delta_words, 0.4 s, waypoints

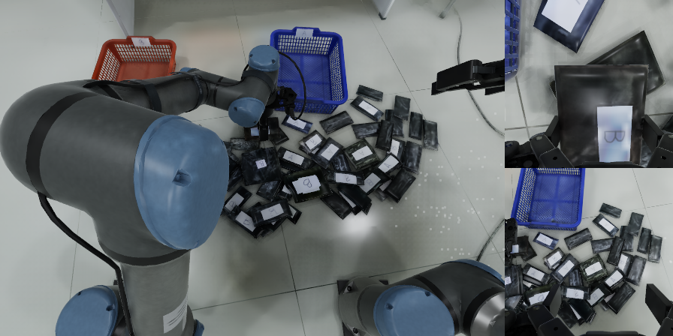R 366 343 304, 1 89 46, 100 -1 -1, 88. L 34 741 476, 2 100 -1, 9 -1 -100, 83. Camera 753, 0 91 41, 100 0 0

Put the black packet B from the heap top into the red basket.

L left 21 up 83 near 6 close 41
